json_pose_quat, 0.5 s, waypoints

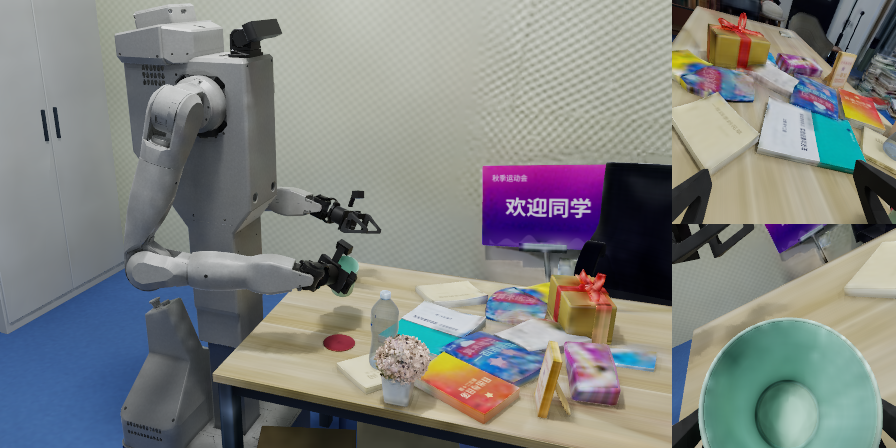R 381 16 150, 14 94 -32, 91 -25 -33, 77. L 400 223 215, 95 -27 -18, -21 -93 30, 89. Camera 972 -1649 948, -33 88 -34, 94 35 0
{"right": {"position": [0.381, 0.016, 0.150], "rotation": [0.453, -0.701, -0.414, -0.365], "gripper": 0.077}, "left": {"position": [0.400, 0.223, 0.215], "rotation": [0.185, 0.768, 0.009, 0.613], "gripper": 0.089}}

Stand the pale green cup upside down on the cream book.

{"right": {"position": [0.388, 0.019, 0.174], "rotation": [0.589, -0.662, -0.301, -0.353], "gripper": 0.072}, "left": {"position": [0.365, 0.196, 0.202], "rotation": [0.326, 0.706, 0.030, 0.628]}}
